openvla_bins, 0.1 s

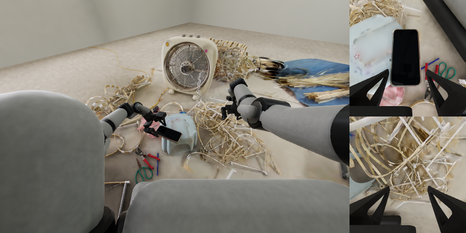R 346 13 768, 0 64 77, 100 -2 2, 89. L -82 79 724, 55 75 37, -43 64 -64, 89. Base. Camera 745, 0 -70 -72

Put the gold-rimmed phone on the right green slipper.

128 128 128 128 128 128 252 127 129 130 129 128 128 253 128 128 128
